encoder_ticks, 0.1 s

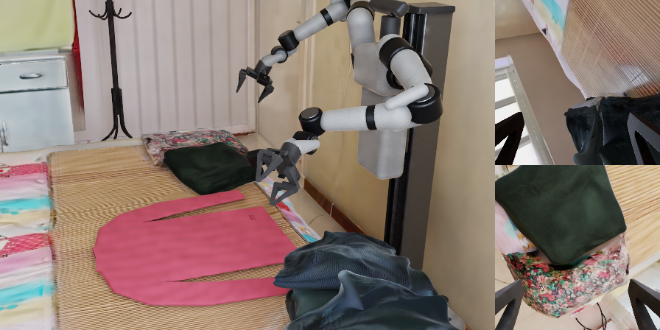R joints -76 114 -91 -113 -1 -1 -31, 270 -490 306, 46 -10 -88, 86 -19 47, 89. L joints -39 67 -49 -122 -6 74 -7, 520 365 305, 69 50 -52, -48 -22 -85, 89. Camera 1014 1651 910, -30 -88 -36, -95 33 0
1182,3346,1015,760,2037,2038,1698,89,1603,2805,1493,663,1983,2888,1964,89

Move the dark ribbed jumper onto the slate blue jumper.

1182,3346,1015,760,2037,2038,1698,89,1763,2685,1575,685,1869,2917,2064,89
